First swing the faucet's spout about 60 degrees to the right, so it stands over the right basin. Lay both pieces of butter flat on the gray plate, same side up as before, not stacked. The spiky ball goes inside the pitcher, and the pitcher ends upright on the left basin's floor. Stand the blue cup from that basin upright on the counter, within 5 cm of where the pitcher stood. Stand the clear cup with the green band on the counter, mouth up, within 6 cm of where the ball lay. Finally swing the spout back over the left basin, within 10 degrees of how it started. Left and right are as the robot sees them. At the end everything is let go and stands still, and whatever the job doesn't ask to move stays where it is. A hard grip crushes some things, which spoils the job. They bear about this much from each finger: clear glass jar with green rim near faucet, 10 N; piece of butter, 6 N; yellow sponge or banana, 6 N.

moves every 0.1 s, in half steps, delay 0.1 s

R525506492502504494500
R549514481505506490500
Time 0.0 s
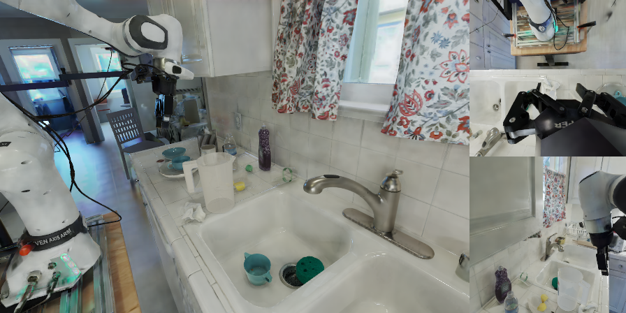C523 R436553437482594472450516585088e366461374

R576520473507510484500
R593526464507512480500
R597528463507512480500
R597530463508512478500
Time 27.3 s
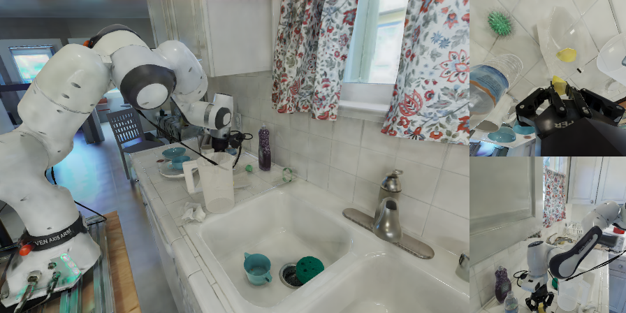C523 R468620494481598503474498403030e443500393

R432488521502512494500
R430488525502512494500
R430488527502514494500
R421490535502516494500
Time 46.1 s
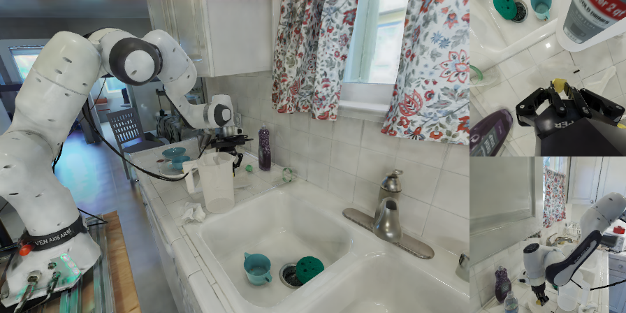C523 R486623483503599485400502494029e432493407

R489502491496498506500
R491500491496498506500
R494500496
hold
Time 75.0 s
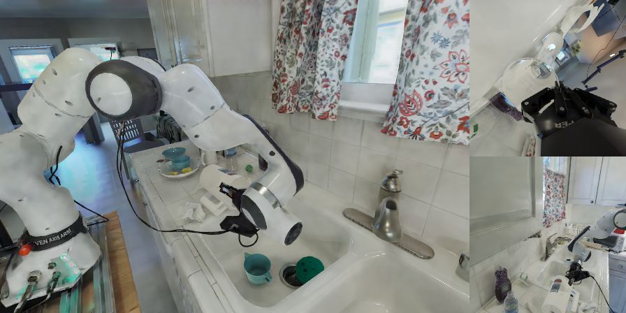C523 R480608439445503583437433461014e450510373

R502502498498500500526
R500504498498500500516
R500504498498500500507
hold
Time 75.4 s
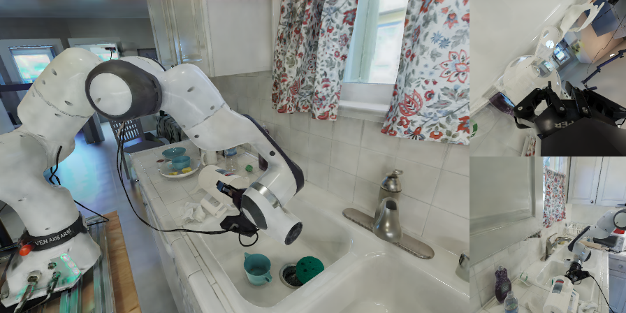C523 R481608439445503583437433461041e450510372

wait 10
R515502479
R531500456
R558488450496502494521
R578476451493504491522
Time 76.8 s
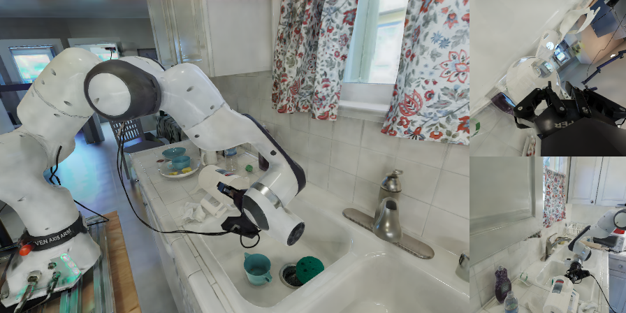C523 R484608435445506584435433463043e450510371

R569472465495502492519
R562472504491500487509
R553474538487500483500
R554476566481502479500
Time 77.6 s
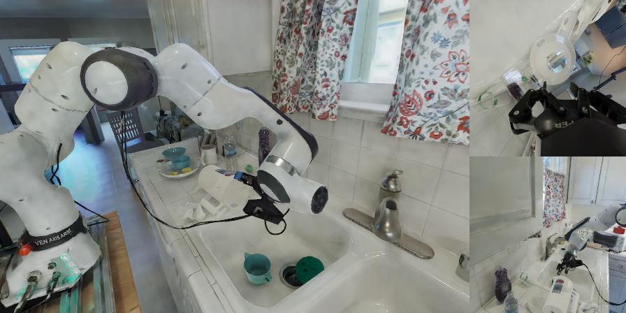C523 R501603442451528582423441474063e447504376

R530498590480510475500
R519500596478510472500
R510504593478510474500
R502508592478510474500
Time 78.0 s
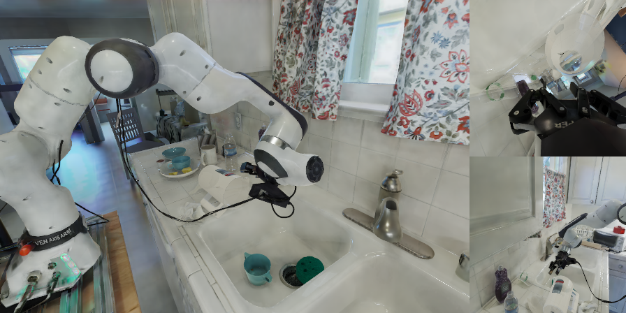C523 R508604455459544580415451483063e444500383

R498510592478512474500
R496512586480512475500
R492516588480512475500
R488518587478510474500
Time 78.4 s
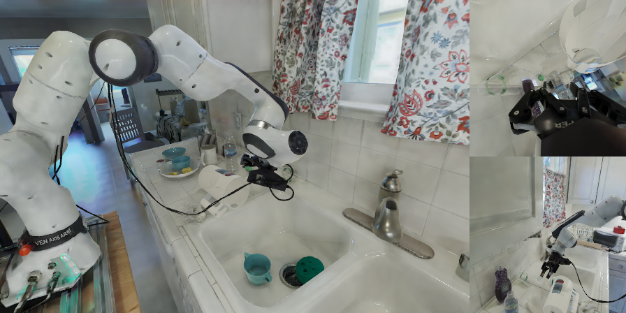C523 R510606470469558575408462492063e440495392

R488520585478510474500
R486522587478510474500
R488522585478510474500
R488524583478510476500
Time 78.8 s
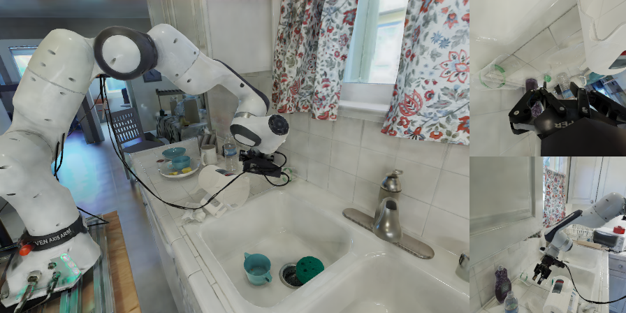C523 R510610484481570569403475499063e435493400

R488524581478510476500
R489524571479508479500
R490526561479506481500
R495528548481504483500
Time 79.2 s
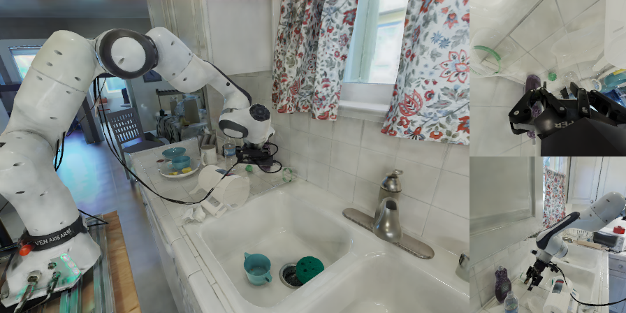C523 R510611496492577563401486505063e431493408

R498528528487504489500
R502528522489504491500
R507528519490504493500
R507526519490502493500
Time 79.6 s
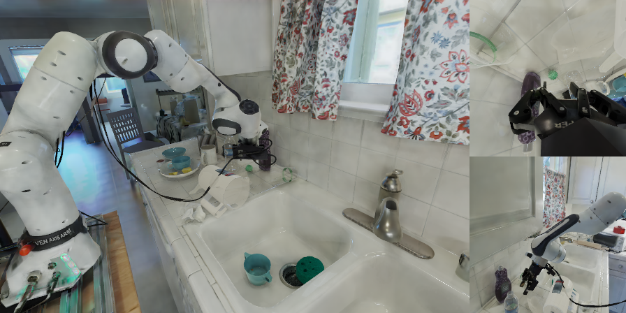C523 R508612502499581558400493507063e429493412

R506526523490502493500
R506526523490502493500
R506526523492502493500
R506526523492502493500
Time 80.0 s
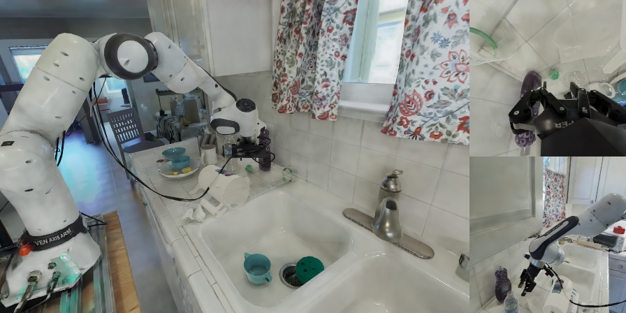C523 R509613505502584555400498508063e427494415

R507524519492502495500
R505522512494502496500
R505520508
R506520504
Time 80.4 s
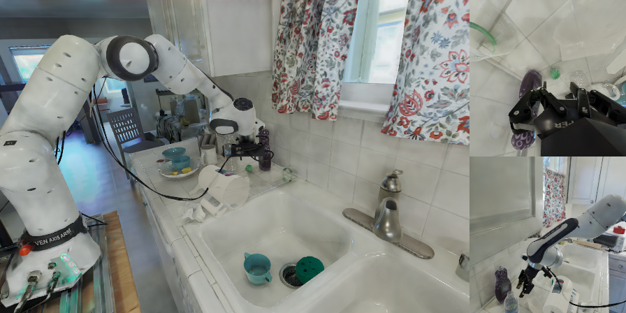C523 R509614507505584553400500509063e427495417

R504520502
R504520502
R504520502
R504518502
R502514502
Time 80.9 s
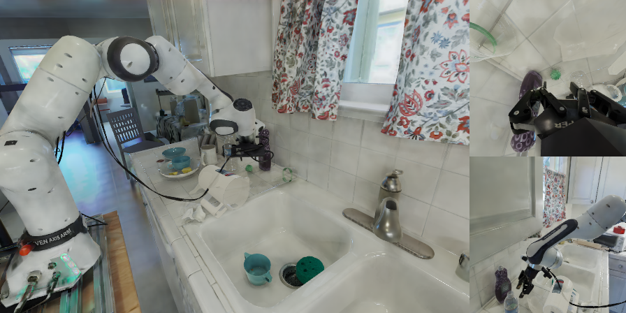C523 R509615507505585553400500509063e427496418

R502506502
hold
hold
R500496500
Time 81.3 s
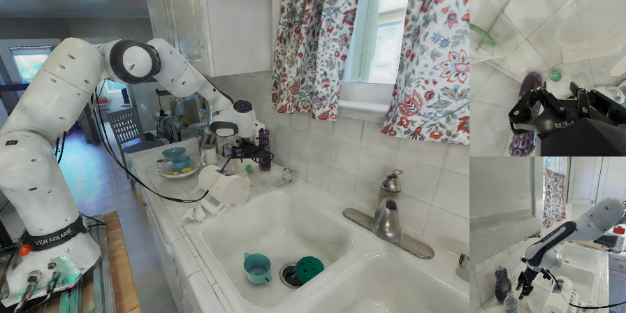C523 R510617508505585552400501509063e427497419

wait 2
R496498498
R496498498
R496498498
R496498498
R496498498
R496498498
R496498498
R496498498
R496498498
R496498498
R496498498
R495518508
R493538518
R494554528
R498564534
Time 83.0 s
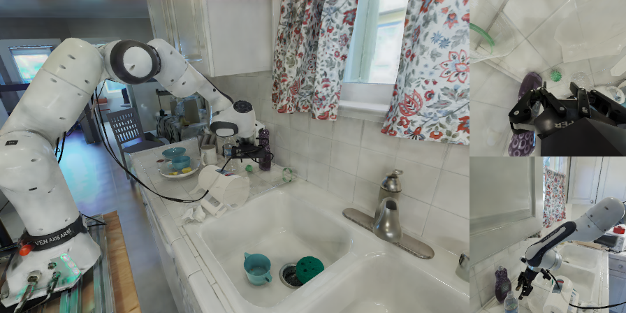C523 R509618508505585552400500509063e427498419

R507562537502500500500
R513552537
R520542533
R522534532
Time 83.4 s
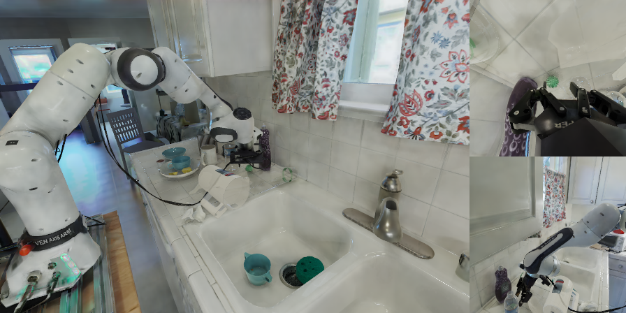C523 R506626511502586552400498508063e429503422

R522530530
R520528527
R520528527
R518528527
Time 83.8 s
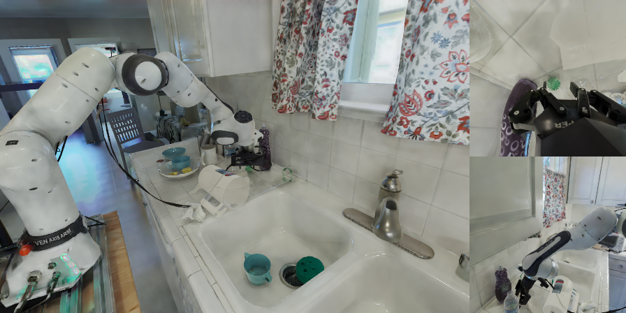C523 R507628513502585552400498508063e430506423

R518526525
R519520521
R517516517
R517512515
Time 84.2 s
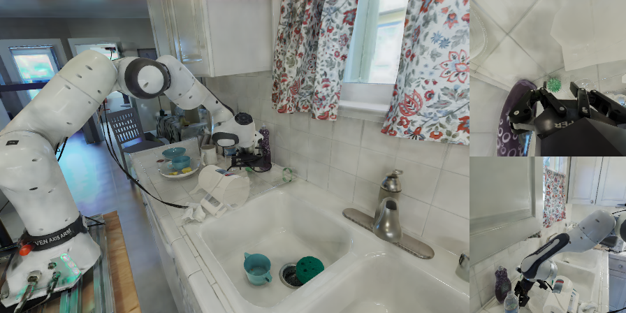C523 R507630514502585552400498508063e431508424

R517510515
R515510513
R513512513
R509510509
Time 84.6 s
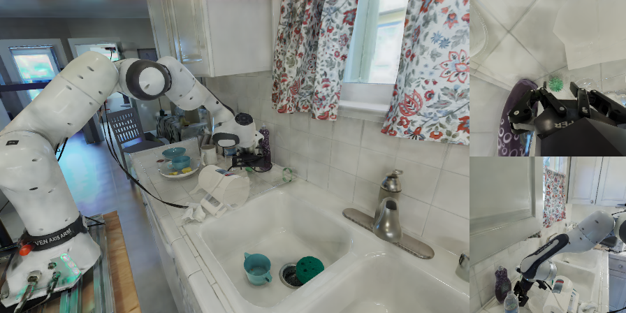C523 R508631515504585553400499509063e431509424

R506506504
hold
hold
R498496498
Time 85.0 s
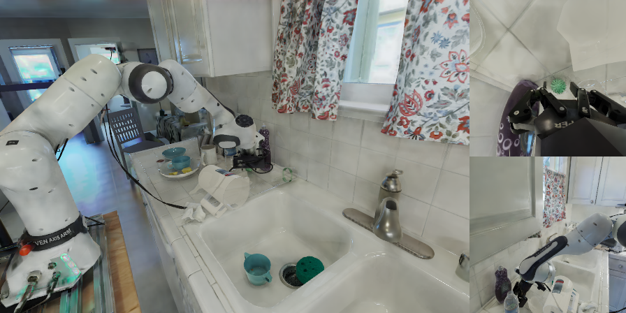C523 R509632516504585553400500509063e431511425

R498496498
R496498498
R496498498
R496498498
R496498498
R496498496
R496498496
R496498496
R496498496
R496498496
R496498496
R496498496
R496498496
R496498496
R498498498
hold
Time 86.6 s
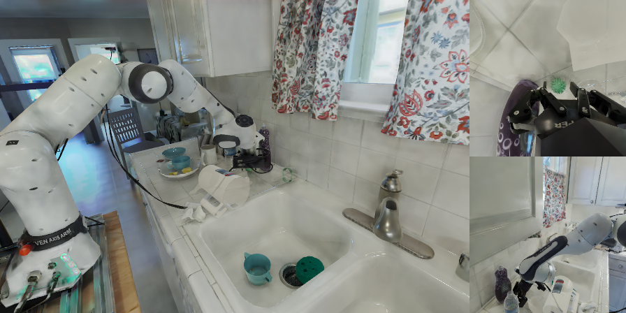C523 R509632516504585553400499509063e431511425

hold
R500498500500500500460
R500500500500500500460
R500500500500500500460
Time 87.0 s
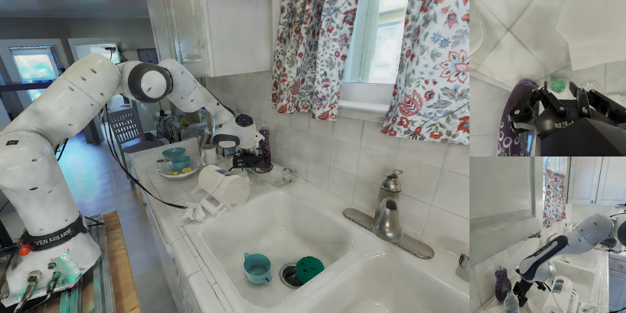C523 R509631516504585553400500509049e431511424

R500500500500500500460
R500500500500500500461
R500500500500500500471
R500502500500500500471
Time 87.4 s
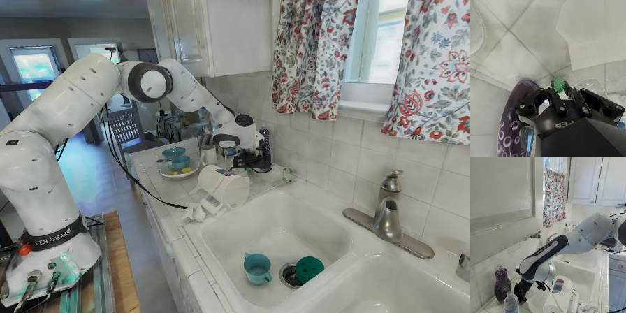C523 R509631516504585553400499509029e431510424

R500500500500500500471
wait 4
R499484490
R497466480
R498450470
R495438464
R492450469
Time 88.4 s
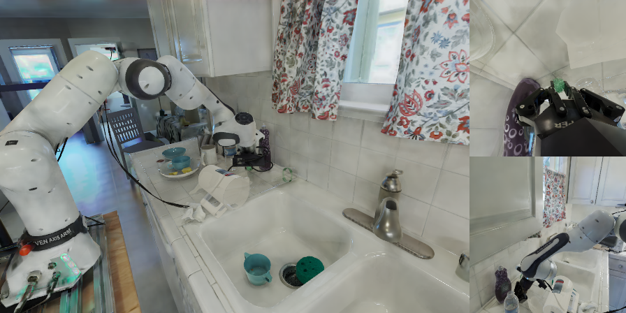C523 R510627513505585553401500510029e431507423

R489468479
R487486489
R488500495
R490504497
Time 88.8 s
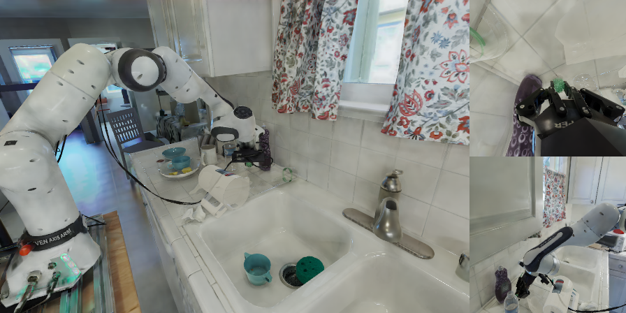C523 R509623511506585553401500510029e430502420

R494502500
hold
hold
hold
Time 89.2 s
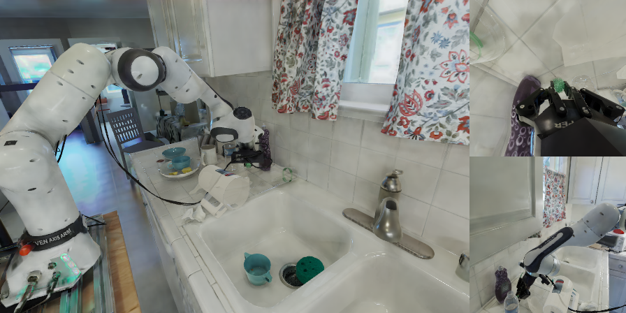C523 R508623510505585553400500510029e430502420

R508494474502494500490
R518492449504490502490
R526490422506486502490
R531488406508486503490
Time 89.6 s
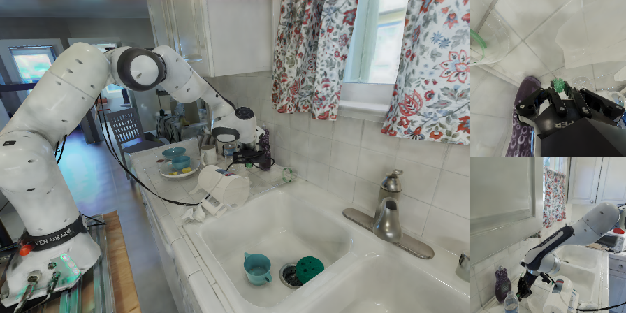C523 R510623506503585553400500505029e431501417

R529484404510486503490
R515486435508490503490
R512486441510492503490
R514486441510490503490
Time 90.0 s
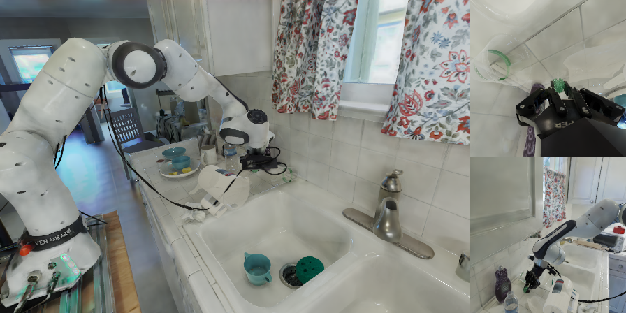C523 R515621492498583556400498498029e435499409

R519486431510488503490
R518488443508492503490
R522488437510492503490
R525488436510490503490
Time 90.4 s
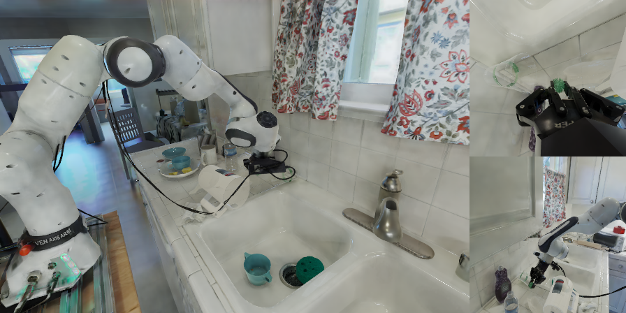C523 R519620481493581558400497492029e437497403

R529486428510488503490
R526488444508492501490
R524490438508488501490
R523490435510484501490
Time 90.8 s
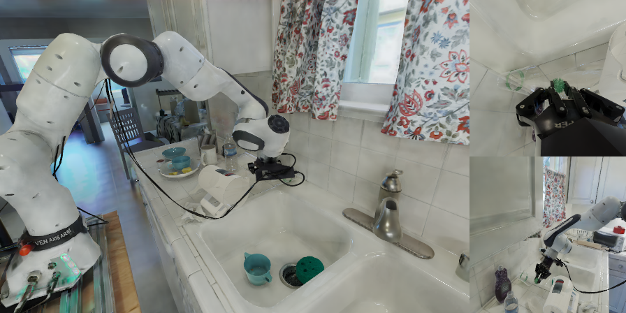C523 R521618471489579561401496487029e439497397

R521490425512482503490
R524492442510486501490
R514496437512484501490
R505500434514478501490
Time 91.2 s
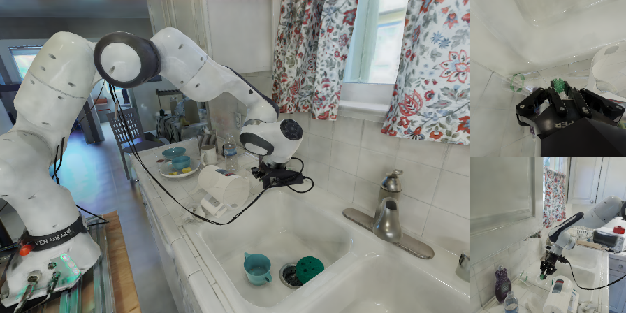C523 R522616459482575564403496478029e441497390

R495504427516474503490
R502506446512480503490
R494512445512480501490
R482518449514476501490
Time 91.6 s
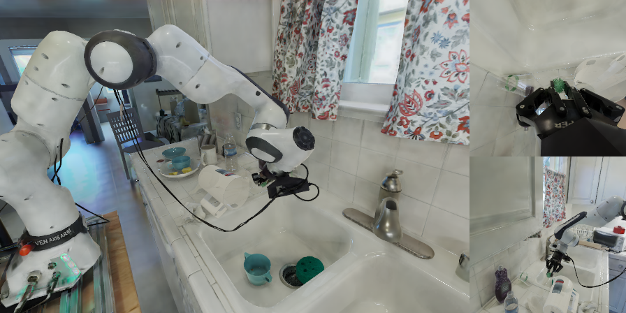C523 R518615447473570566406495467029e442497384

R470522444516472503490
R458528443518472503490
R456530447518474503490
R459530457516478503490
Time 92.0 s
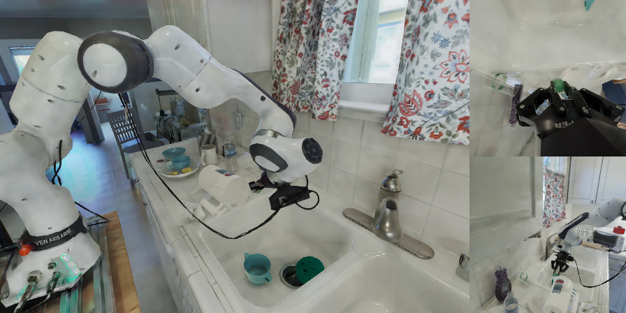C523 R512616439463566566411496454029e443498380

R462528469514482503490
R475522484510488501490
R481520489508490501490
R482518493506490498490
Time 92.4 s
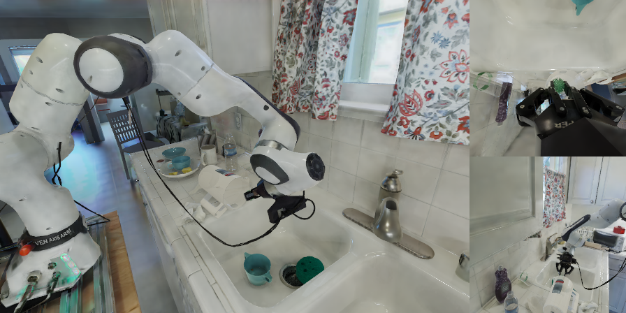C523 R505619433456561566416498446029e445499376

R484516493506492498490
R488516493504494500490
R491516491504494500490
R493516491504494500490
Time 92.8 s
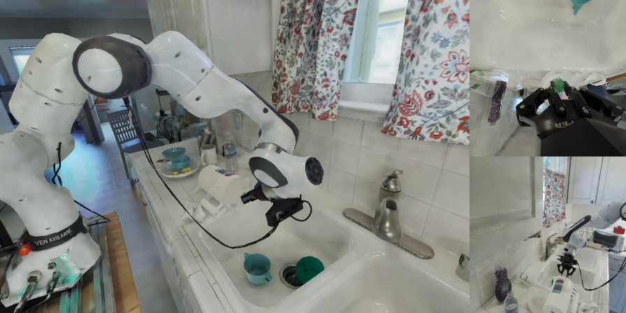C523 R501620431452559565419499442029e445499375

R493516491504496500490
R492516493504496500490
R498516496
R502514500
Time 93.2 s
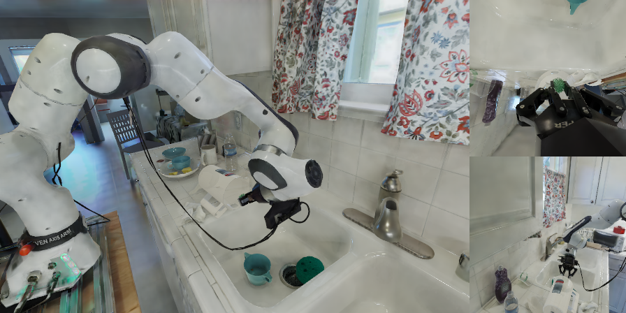C523 R498620430450558564420499440029e445499375

R508512503
R510512503
R510512503
R510512503
R510512503
R510510503
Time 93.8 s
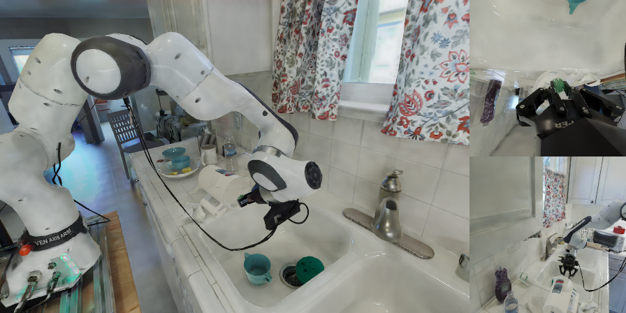C523 R498621430450558564421499439029e445500375

R512508503
R512504503
R510502503
R506500502
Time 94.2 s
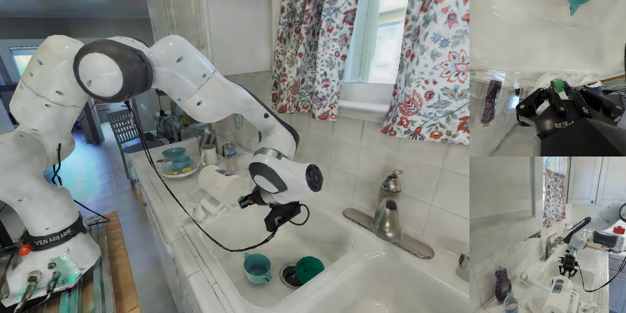C523 R499622430450557565421499439029e446501375

hold
hold
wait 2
R484510523
R471518546
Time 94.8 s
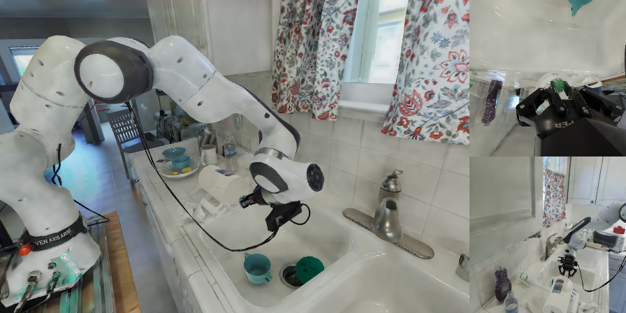C523 R499622430450557565421500439029e446501375

R471518544
R462522550
R463520546
R465518544
